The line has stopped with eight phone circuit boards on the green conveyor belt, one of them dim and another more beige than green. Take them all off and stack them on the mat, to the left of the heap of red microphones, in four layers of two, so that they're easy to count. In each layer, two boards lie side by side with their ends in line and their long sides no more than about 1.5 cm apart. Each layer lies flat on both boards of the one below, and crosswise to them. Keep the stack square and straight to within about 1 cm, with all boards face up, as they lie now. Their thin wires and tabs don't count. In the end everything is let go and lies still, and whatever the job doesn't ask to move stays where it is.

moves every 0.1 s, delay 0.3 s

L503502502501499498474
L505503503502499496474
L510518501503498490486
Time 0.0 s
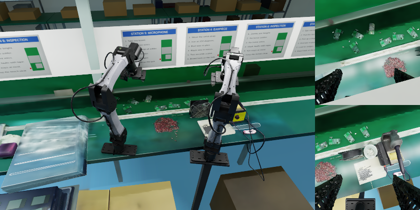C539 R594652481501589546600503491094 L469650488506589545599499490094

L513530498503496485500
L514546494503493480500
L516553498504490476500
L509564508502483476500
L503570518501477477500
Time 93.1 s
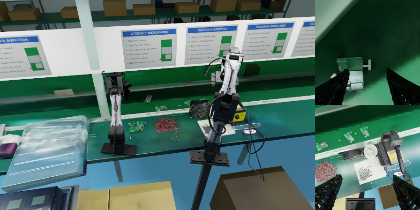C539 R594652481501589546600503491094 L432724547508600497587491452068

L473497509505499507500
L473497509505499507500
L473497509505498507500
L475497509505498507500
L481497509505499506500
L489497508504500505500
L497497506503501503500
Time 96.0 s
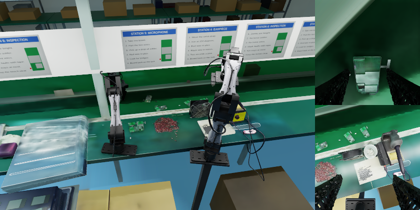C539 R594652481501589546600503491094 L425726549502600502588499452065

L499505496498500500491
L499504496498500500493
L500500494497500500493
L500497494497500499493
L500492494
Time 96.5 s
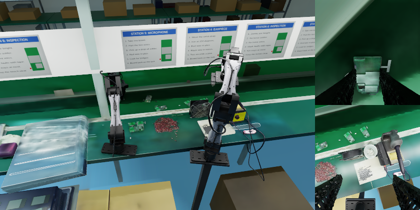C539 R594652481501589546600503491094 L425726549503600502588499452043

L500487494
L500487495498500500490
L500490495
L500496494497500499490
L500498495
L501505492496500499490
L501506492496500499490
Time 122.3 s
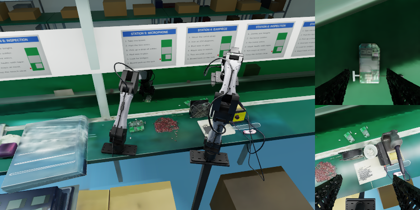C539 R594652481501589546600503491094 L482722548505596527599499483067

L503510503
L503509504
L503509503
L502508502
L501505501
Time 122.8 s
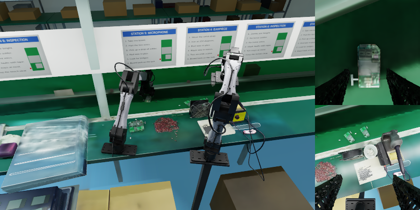C539 R594652481501589546600503491094 L482725548506596527598499482067

L501501501
hold
hold
hold
hold
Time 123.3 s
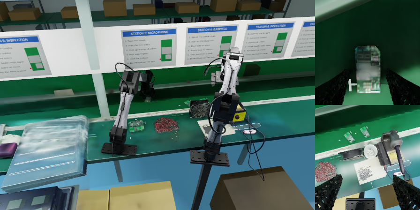C539 R594652481501589546600503491094 L483727548507596528598499480067

L500503501500499500500
L500506502501498500500
L501508501
L500509500500497501500
L500508500499498501484
L500508498498498501484
L500508497498498501474
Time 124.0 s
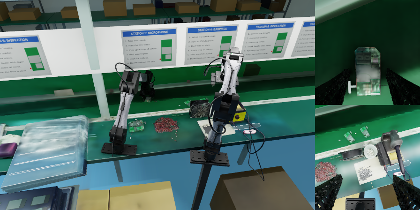C539 R594652481501589546600503491094 L483727549507595529598499480067

L500508497498498501483
L500507495497498501491
L499507494497498501492
L498502493496498501492
L498497492495498502492
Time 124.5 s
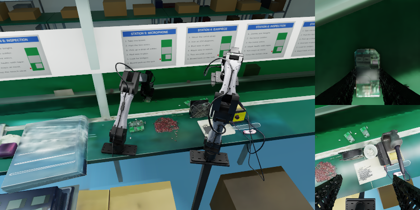C539 R594652481501589546600503491094 L483727550507595530598499481043

L497486492496497502490
L496475494498496503490
L494467491502493504490
L493459489507490505490
L487459470509487506490
L486459453511486506490
L485461437509486504490
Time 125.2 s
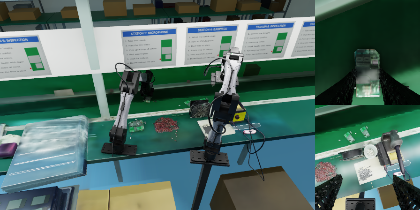C539 R594652481501589546600503491094 L482727548505596528599500484043

L483463431508486502490
L479465427506486500490
L476467424505486499490
L476469423504487498490
L475472420503488498490
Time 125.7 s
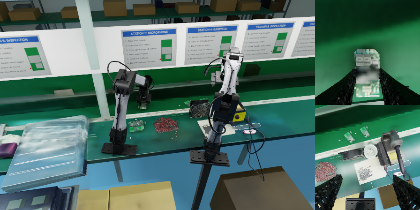C539 R594652481501589546600503491094 L476722519495597525600506497043

L474475418502489498490
L473479415501490499490
L476484426501492499490
L479488438501494499490
L485496458502495499490
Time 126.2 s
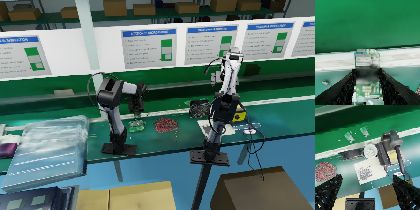C539 R594652481501589546600503491094 L467714487496596527600502510043

L490503471502497499490
L494510483
L496513490
L497510495
L499507498503499501490
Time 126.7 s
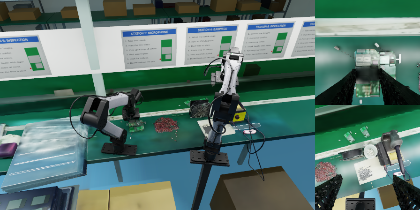C539 R594652481501589546600503491094 L462712468498596529599497515043

L500501501504500500490
L501497503504500500490
L500495505504499500490
L500495505504499500490
L500495504504499500490
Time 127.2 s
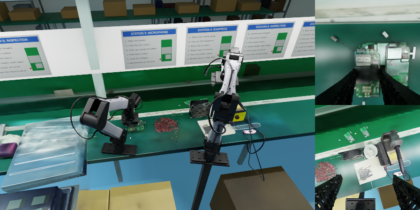C539 R594652481501589546600503491094 L461718465497597526599499515043

L500494504504499500490
L499495503504499501490
L499495503503499501490
L499497502
L499498501
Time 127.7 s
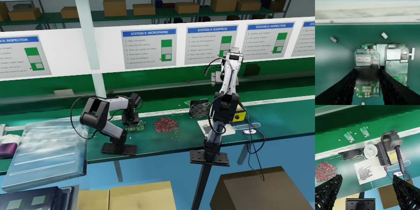C539 R594652481501589546600503491094 L461718465497596527599499515043

L499498501
hold
hold
L501500503501501499490
L502502505
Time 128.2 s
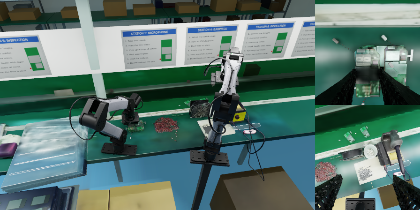C539 R594652481501589546600503491094 L461717466496596529599499516043

L502504506
L502507505
L501509501
L499511498498501501490
L498509497
L498508498
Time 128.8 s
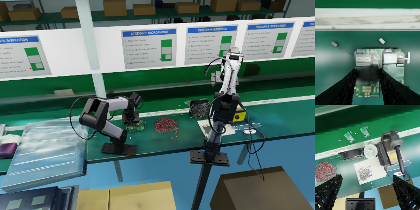C539 R594652481501589546600503491094 L462717467497595531599498516043

L498506498
L498506498
L498506498
L498506498
L499505498
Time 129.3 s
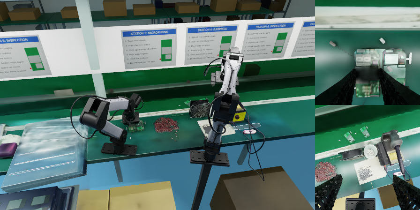C539 R594652481501589546600503491094 L462718467497595531599498516043

L499503499
hold
hold
hold
L500501499500500500514
L500501499500500499508
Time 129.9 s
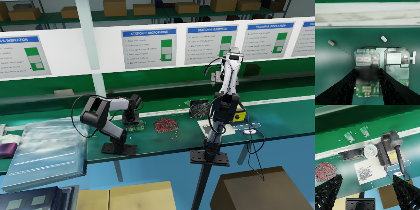C539 R594652481501589546600503491094 L461719467496595530599499515043

R498504503500498501475 L500501499500500499505
R496507506500496503475
R486523521500487509486 L502494500
R476538535500478515500 L502489500
R464552557504466521500 L501481498499500500500
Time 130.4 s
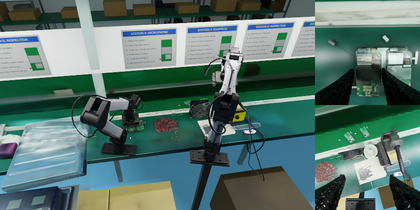C539 R594653481501589546600503491077 L461720467496596529599500515051

R457555571510458525500 L500473496
R456556577514458522500 L496469493496500501500
R456556578516459519500 L492470488495499501500
R460560573509468507500 L479478481494495501500
R467565568501476496500 L468484476493492501500
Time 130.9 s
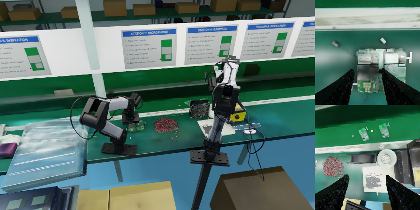C539 R586672495471588538595524518070 L461716467496595531599499515051

R473561566497484483500 L459488474494489500500
R480554567498490472500 L458489474495489499500
R486547559500494470500 L461490476496490499528
R489545551502496471500 L465492477496492498528
R495542537502499478500 L470493480497493498516
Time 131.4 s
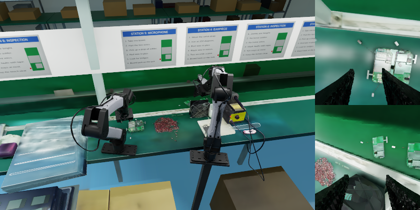C539 R570700522457587522582529549070 L451709464492595530596499529051

R498540528502500485500 L471492483499494498500
R501534517501501491500 L475492485500494498500
R502530512501502495500 L477491488501494498500
R501524507501502497500 L483490491501496498500
R500523502499501498500 L487490494501497499500
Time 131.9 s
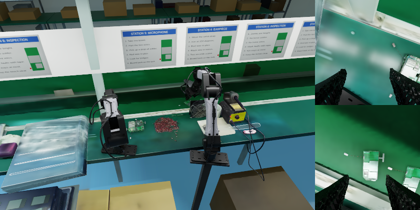C539 R563717536479596519582506557070 L433706458484595526586500551078

R499522497497501499500 L494490498502499499500
R499520495496501499500 L498491500502500498500
R499518495496501499500 L501491502
R499517495496501499500 L503491503
R499517495496501499500 L504491504
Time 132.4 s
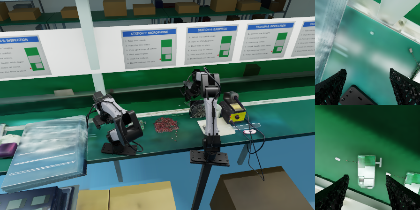C539 R563721539481596522582503557070 L426706453481595524580501560078

R499516495496501499500 L503491504
R499515495497501499500 L503491504
R500509496 L503493503
R500503499 L504498500
R501499502 L503500499
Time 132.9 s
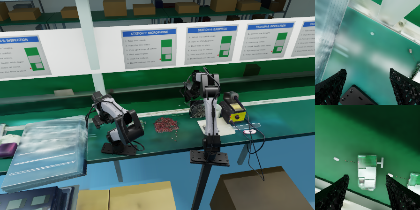C539 R563723539482596520582504557070 L425705454481595525580500560078

R501498502 L502501499
hold
hold
hold
hold
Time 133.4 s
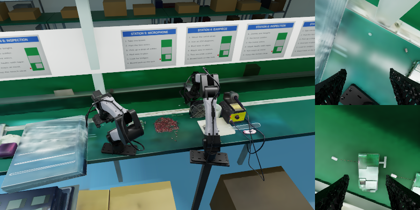C539 R563725538482597519583504556069 L426704454483595526580498559078

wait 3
R500503502
R501506504501500500500
R502511504
R502515504
R502517501
R502518499
R502517497
R502514497
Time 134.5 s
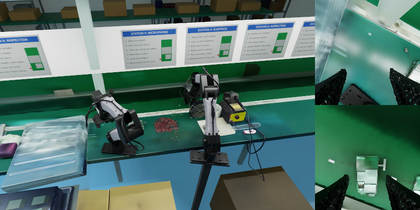C539 R563727539482596521583503556069 L426704454483595526580498559078

R502510497499500500500
R502508497
R502508496498500500482
R501508496498500500483
R501508496498500500491
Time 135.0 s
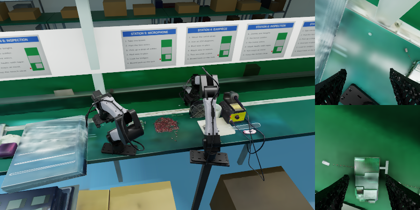C539 R563730539482596521583503556069 L426704454483595526580498559078

R502508495
R502508495
R501508495
R500508495498500500483
R500507495498500500483
R501507494497500500490
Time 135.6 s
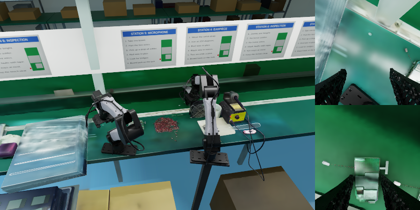C539 R563730539482596521583503556053 L426704454483595526580498559078

R501506493497500499493
R501502492496500499493
R501497491496500499493
R501492492496500499490
R501487492496500499490
R502484495
R502481496498500499490
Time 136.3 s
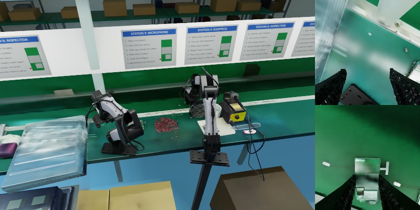C539 R563730539482596522583503556043 L426704454483595526580498559078

R501482498
R500483501
R500483501
R501483501
R501483501
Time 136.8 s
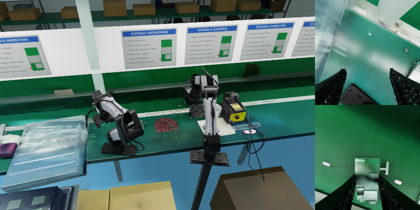C539 R563730538482596520583504556043 L426704454483595526580498559078

R501483501
R500483501
R500484502
R500486503
R500489503
R500491503
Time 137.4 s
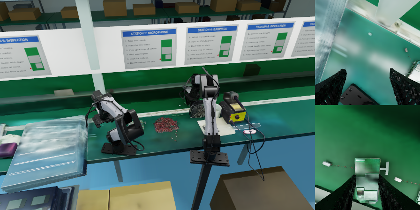C539 R563729538483597518583504556043 L426704454483595526580498559078

R500492503
R500492504503500501490
R499493503
R499493503
R499494502
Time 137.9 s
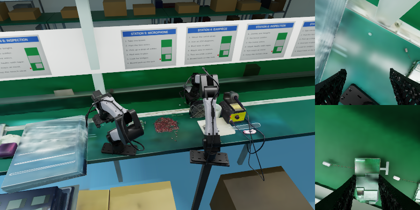C539 R563728538483597517583505556043 L426704454483595526580498559078

R499497501
hold
R500502499
R500502499
R500502499
R500502499
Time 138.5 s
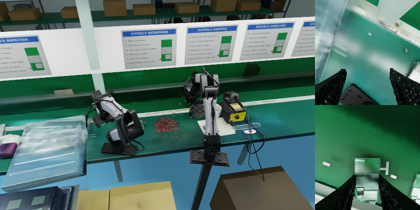C539 R563726538483597519583504556043 L426704454483595526580498559078

R500502499
R500502499
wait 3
R500499502
R500495499499500500490
R500491496
R498481495498499500490
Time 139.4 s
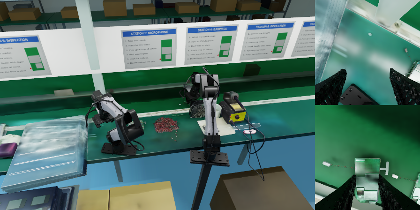C539 R563727538483597518583504556043 L426704454483595526580498559078

R496472494498498500490
R480466486499492500490
R465463478501486500490
R443470461501479500490
R425482446498474500490
R417496436496471499490
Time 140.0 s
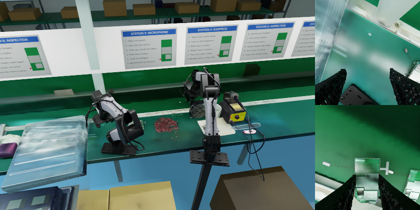C539 R562719537483596520582503557043 L426704454483595526580498559079

R418501436495471500490
R422501437496472500490
R423498440497472500490
R424496440498472500490
R423497439497472500490
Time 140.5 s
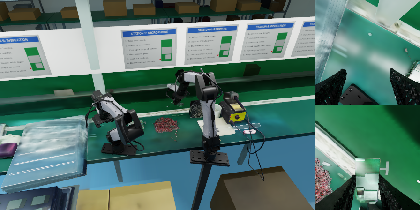C539 R533711516478597513558502581043 L426704454483595526580498559079

R426499437496472499490
R428499435495472498490
R429497438496473498490
R428499441496473498490
R436508448495476497490
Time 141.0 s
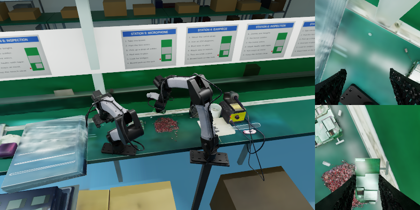C539 R500709493474596505523501597043 L426704454483595526580498559079

R444516453494479495490
R460522465495484495490
R470525475496488496490
R485530483496493496490
R491533490496496496490
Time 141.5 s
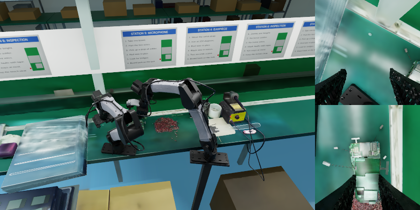C539 R470704473470596499490498599043 L426704454483595526580498559079

R495532493496497496490
R498533493495498496490
R500531492495498495490
R500529492495497495490
R498525493496498496490
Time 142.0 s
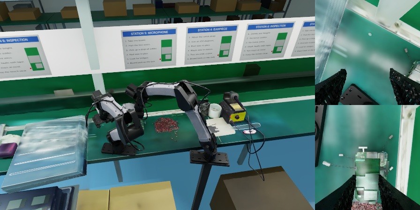C539 R465707469471596497484499599043 L426704454483595526580498559079

R498524493496498496490
R498524493496498496490
R499524492496498496490
R499521493496498496490
R499512494497498498490
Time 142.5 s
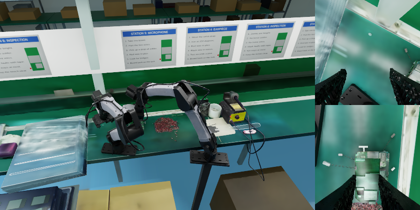C539 R466709469472596496484499599043 L426704454483595526580498559079

R499504497
hold
R499498500
R500498501
R500498501
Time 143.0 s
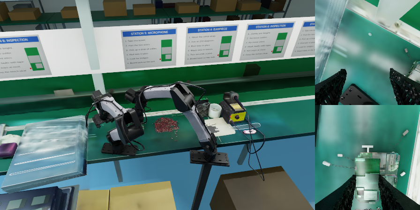C539 R465716467476597492482504598043 L426704454483595526580498559079

R500498501
R500498501
R500498501
R500498501
R500498501
R500498501
R498500501
R497502502501501501490
R496505502
R496509502
R497513501
R499517500
R501519499
R503520498
R502517498
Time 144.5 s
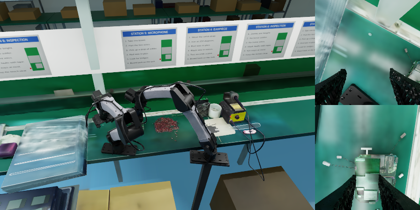C539 R464716468474596493482503598043 L426704454483595526580498559079

R503515498499501498490
R502512498
R502511498
R502510498
R502509498
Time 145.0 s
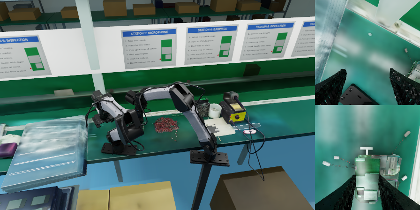C539 R464719468474596493482503598043 L426704454483595526580498559079

R502508498
R502507498
R501504499
hold
hold
